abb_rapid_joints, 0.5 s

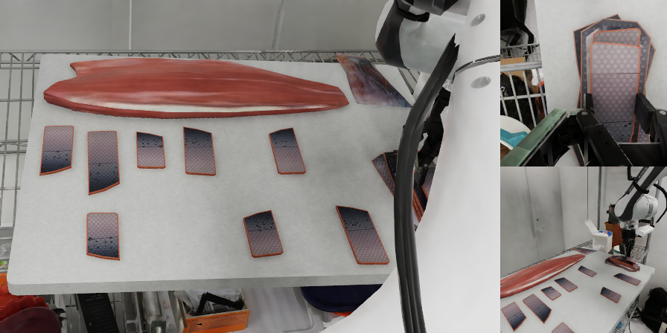R joints -16 48 -11 -92 9 138 -29, 616 -289 83, -4 -2 -100, 2 100 -2, 44. Camera -126 180 744, 74 -18 -64, -13 -98 13
MoveAbsJ [-15.5,47.6,-10.6,-92.4,8.6,137.9,-28.7], vmax, fine, tool0;
g_MoveTo 44.4;

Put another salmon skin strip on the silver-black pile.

MoveAbsJ [-16.8,48.5,-9.0,-93.1,10.5,141.0,-29.9], vmax, fine, tool0;
g_MoveTo 4.2;
